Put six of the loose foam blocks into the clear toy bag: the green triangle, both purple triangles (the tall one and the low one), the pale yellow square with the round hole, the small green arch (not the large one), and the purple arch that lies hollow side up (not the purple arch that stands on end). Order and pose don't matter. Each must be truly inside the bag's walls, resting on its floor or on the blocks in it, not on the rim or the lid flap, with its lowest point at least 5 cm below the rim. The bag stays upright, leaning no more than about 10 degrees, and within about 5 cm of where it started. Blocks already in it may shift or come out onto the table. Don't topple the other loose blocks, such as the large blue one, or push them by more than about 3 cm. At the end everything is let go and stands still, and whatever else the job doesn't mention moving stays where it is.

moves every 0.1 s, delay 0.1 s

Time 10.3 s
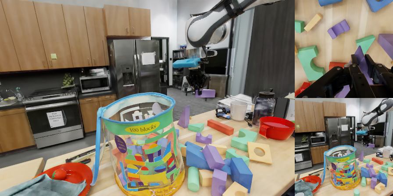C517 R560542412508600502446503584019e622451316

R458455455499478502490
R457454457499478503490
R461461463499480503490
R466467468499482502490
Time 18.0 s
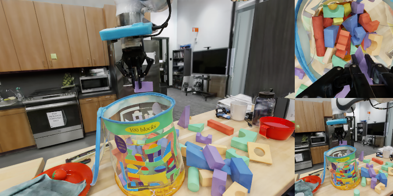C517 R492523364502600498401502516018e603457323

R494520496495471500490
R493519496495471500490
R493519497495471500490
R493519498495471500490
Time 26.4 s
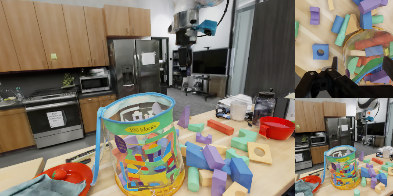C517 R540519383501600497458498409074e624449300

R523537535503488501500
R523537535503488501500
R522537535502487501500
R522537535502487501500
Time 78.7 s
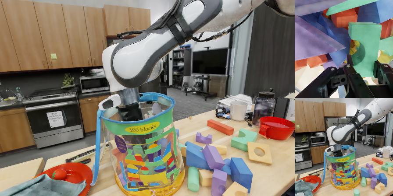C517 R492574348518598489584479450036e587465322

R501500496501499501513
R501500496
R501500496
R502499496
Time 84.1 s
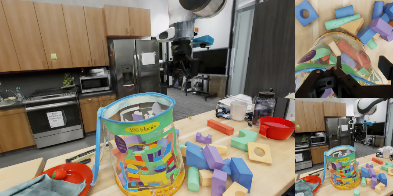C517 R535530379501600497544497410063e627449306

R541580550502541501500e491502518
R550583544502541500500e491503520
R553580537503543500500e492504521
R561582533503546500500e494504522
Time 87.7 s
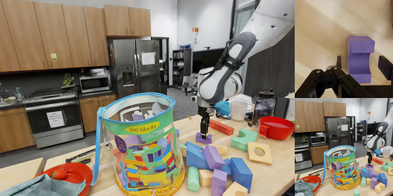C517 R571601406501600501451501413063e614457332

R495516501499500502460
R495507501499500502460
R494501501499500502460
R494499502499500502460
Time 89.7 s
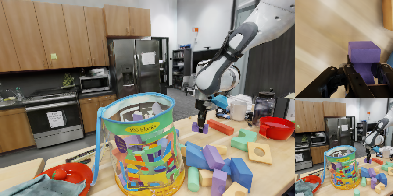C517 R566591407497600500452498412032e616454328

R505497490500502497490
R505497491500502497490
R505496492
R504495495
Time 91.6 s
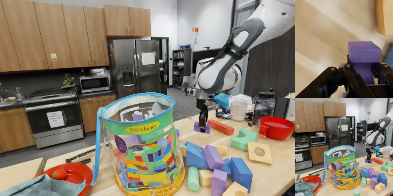C517 R567588404501600499453500412032e619453323

R472427487500489497490
R473422484500489497490
R474423484499490497490
R475426484499490497490
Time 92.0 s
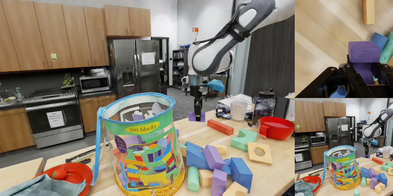C517 R559570401504600499462501408032e622451317

R475429486499489497490
R474431487499488496490
R473431487499487496490
R469433486499487496490
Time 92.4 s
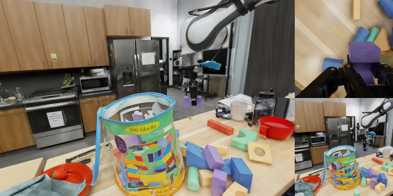C517 R552548396508600499470501405032e625450311

R465435485499487497490
R458440482499486496490
R451444479498486496490
R448460480498487496490
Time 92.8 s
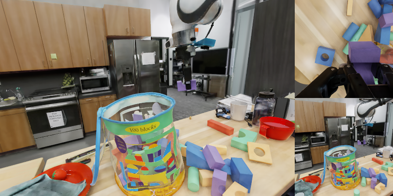C517 R543528390511599500481502402032e624450310

R446475483498488496490
R447487486498490496490
R459496492498493497490
R459503491498494497490
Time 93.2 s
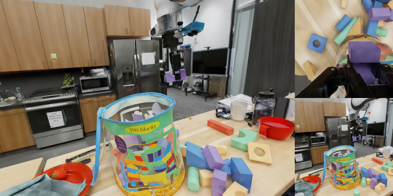C517 R529519382514599501492502400032e618451313

R458508489498494497490
R456510487498494497490
R457520486499493497490
R459528487499493497490
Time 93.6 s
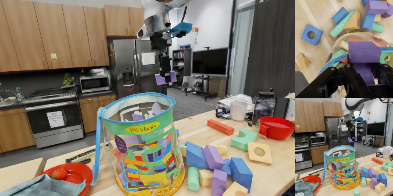C517 R518521378516599501499501400032e611453317

R467528491499494498490
R472534494499496499490
R476540498499497500490
R478545499
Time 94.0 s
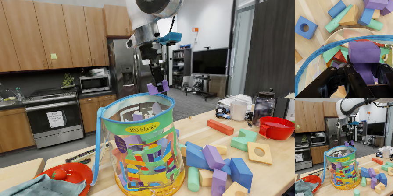C517 R512529374520598501504500400032e605455319

R482539499500498501490
R486542498
R490544498
R492549498
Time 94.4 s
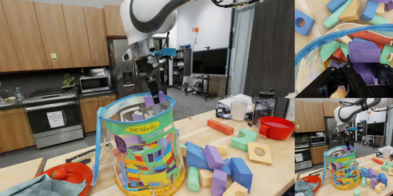C517 R509540374521598500506499400032e601458322

R494547498
R495543498
R495539498
R495537499
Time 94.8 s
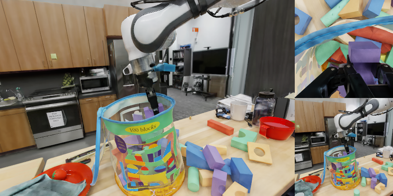C517 R508552374521598500506499400032e600459323

R495531499
R495527499
R495520499
R495515500
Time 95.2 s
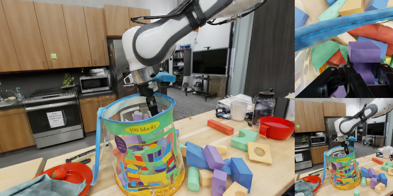C517 R508561374521598500506499400032e598460324

R495510500500500502520
R495507500500500502520
R495506500500500502520
R495505500500500502513
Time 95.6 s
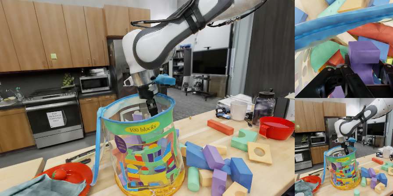C517 R508562374521598500506499400049e598460325

R495505500
R496505500
R497504499
R498503499
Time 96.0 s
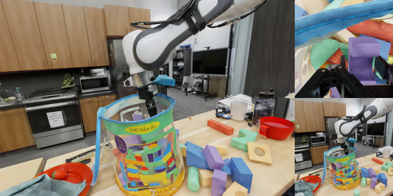C517 R507563374520598501506499400052e598460325

hold
hold
hold
hold
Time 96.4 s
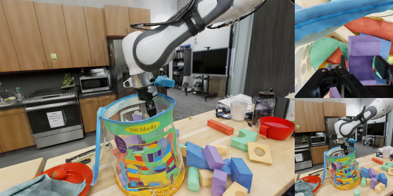C517 R507564374519598501506499400052e597460325

R501476500
R500454500
R501433499500500502536
R502418497500500504536
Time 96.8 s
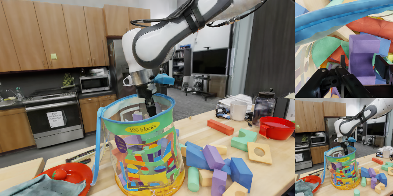C517 R506557375518598502506500400055e599459324

R504413495499499506534
R505414494497499508524
R505417494496498508514
R505420494496498508505
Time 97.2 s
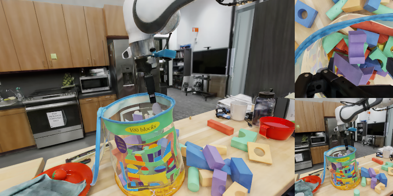C517 R505535375512599503504503400086e604456320

R504431494496497507500
R503440494496497506500
R503450494496497505500
R503455495496497505500
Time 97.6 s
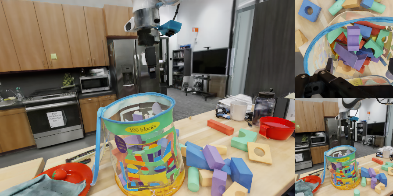C517 R506514375503600503503503400089e609454317

R503468495496496503500
R503480495496496501500
R503489495496497500500
R503494495496497500500
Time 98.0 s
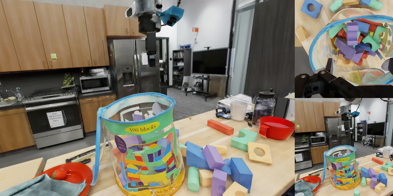C517 R506507375500600503504503400089e610453316

R503496495496497500500
R503496496496497500500
R502496497497497500500
R501496499
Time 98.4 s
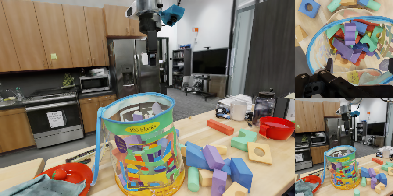C517 R506506374500600501505501400089e610453316

R500498499
hold
hold
hold
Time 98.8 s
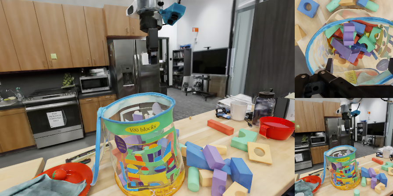C517 R506506374500600499507499400089e610453317

hold
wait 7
R502501503501502500500e501500500
R507507508500506500500e503499500
R516517516500512499500e507498499
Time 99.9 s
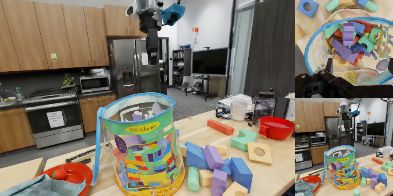C517 R506506374500600499507499400089e610453317

R529529526499519499500e513496497
R541542534499526499500e519494495
R555552538499533499500e525492491
R569560536498539499500e531491485
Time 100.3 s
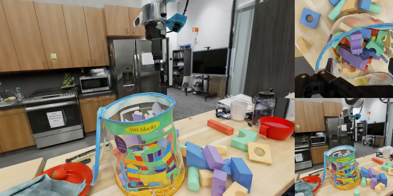C517 R515516384503600497485497401089e612453318

R582565531498544500500e536489479
R594569524498548500500e539489473
R604573516499551500500e541489467
R611576505499554499500e540490462
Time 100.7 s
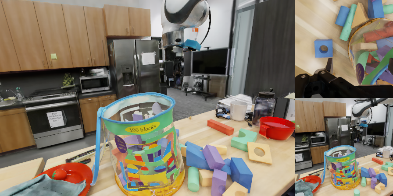C517 R539536397503600491444495417089e619451317

R615578493499556499500e538491458
R583554485500540499500e529493463
R582553477500540499500e527495461
R582554469500543499500e525496459
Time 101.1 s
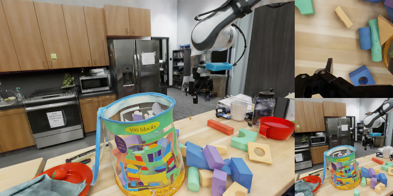C517 R565555399501599487415494448089e626450312

R591561461500549498500e524497456
R595564453499551498500e522499454
R589561446499549498500e519500453
R577553443500545498500e516501453
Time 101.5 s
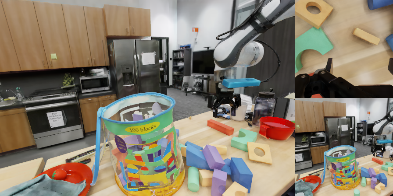C517 R590573391498599483400496491089e631449306

R563544444501540497500e512502455
R549535449501534497500e510503457
R536526457502527498500e507503462
R524516469503519499500e505503468
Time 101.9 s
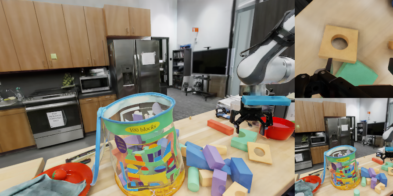C517 R609587378494598481404500529089e633449299

R514507480503512499500e504503473
R508502488503507499500
R505499492503505499500
R504499494503504500500
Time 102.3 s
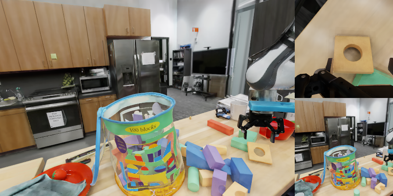C517 R612590373492598482408500539089e634449296

R504500494503503500500
R504500494503503500500
R504500494503502499500
R503499496
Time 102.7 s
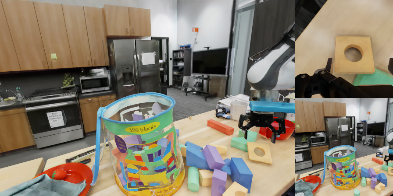C517 R613590372492598483409500541089e635449294

R501499498
hold
hold
hold
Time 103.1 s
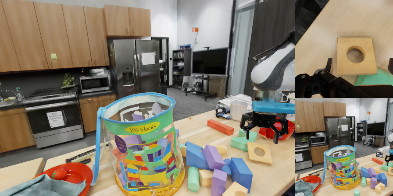C517 R613590371492599485409499542089e635450291

hold
hold
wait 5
R500516501502500496500
R499531501505500492500
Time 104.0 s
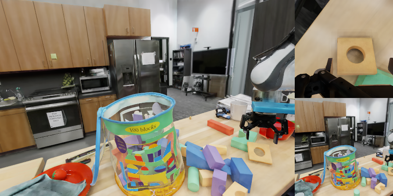C517 R613590371493599486409499542089e634450292

R499532499505500492500
R500534494502499494500
R501532494501499497500
R503529496
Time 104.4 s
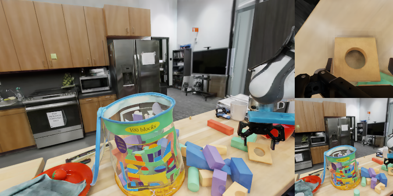C517 R612598371499600490409503542089e631449299

R502528496
R501523496
R501518497
R500511497499500499460
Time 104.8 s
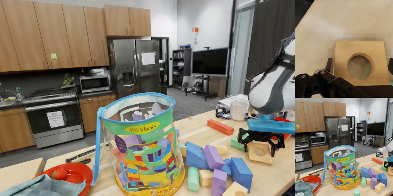C517 R613606371499600491409503542089e629449309

R499505498500500499460
R499501500500499500460
R499499501500499500460
R499499501500499500460
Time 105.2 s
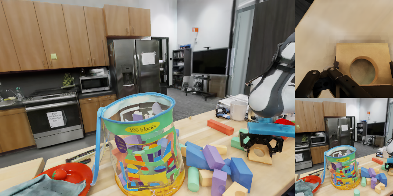C517 R613608370500600490409504542070e628450312

R499499501500499500460
R499499501500499500460
hold
hold
hold
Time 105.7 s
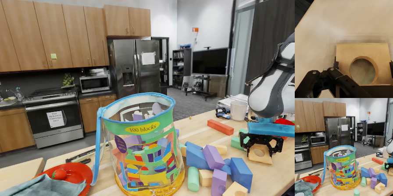C517 R613608370500600490409504542070e628450312

hold
R500483498
R501467496
R502452494
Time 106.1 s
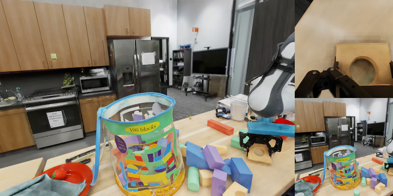C517 R613607370500599490409504541070e629449310

R503441491
R505452490
R505468490
R506484490
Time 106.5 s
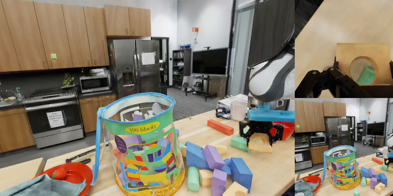C517 R612593371500600490409504540070e632449294

R506495489
R506500489
R505500490
R505500492
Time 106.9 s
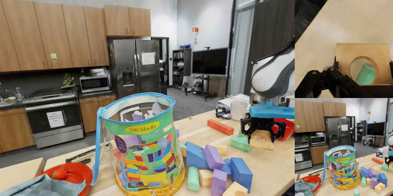C517 R613592370500600490409504541070e634450289

R503498495
R502498498
R501498500
hold
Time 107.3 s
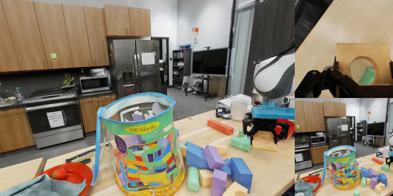C517 R613591368500600490409504542070e634451287

hold
hold
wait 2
R497484500
R494466500499498500490
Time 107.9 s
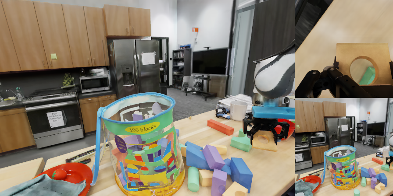C517 R613591368500600490409504542070e635451285

R479448500500496500490
R464436500501495501490
R450435498501495501490
R441439494501495502490
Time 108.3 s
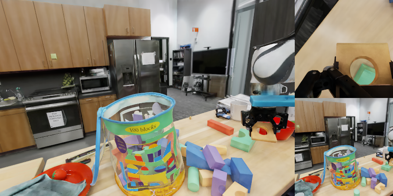C517 R608576368501599488408505538070e638454276

R435446492500495503490
R432451492499495503490
R430454492498495503490
R429454492497495503490
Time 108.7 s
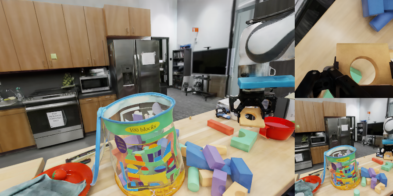C517 R594562366501600490406504534070e641456270

R428455493496495503490
R427456493495495503490
R425458494495495503490
R424459494494495503490
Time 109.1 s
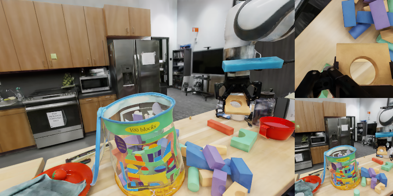C517 R577548364500600491405503530070e641456272

R422460494494495502490
R421460493494495502490
R425467494493495502490
R429473494493495503490
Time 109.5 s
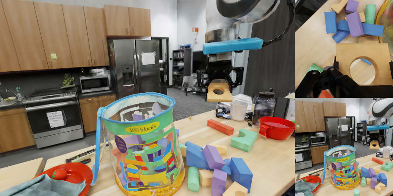C517 R560535362500600491403503526070e638453278

R434479494493495503490
R435484494493496503490
R435487493493496502490
R433489492493496502490
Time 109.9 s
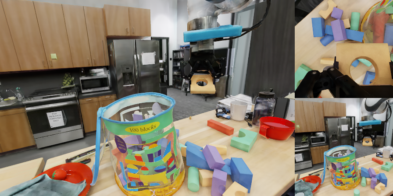C517 R545527361500599490402502522070e633451286

R445493493494496502490
R444497494494496502490
R444499494494496502490
R439500493495496501490
